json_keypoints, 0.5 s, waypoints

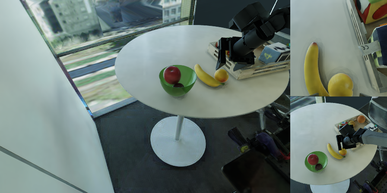R 466 46 77, 57 -15 -81, -45 -88 -15, 74. Camera 146 542 457, 66 -24 -72, -43 -90 -9
{"arm": {"points": [398.0, 64.1, 174.5, 486.9, 87.8, 84.2, 445.1, 4.8, 70.1]}}

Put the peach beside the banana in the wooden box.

{"arm": {"points": [409.0, 65.0, 147.0, 496.6, 86.6, 54.9, 452.1, 4.9, 41.4]}}
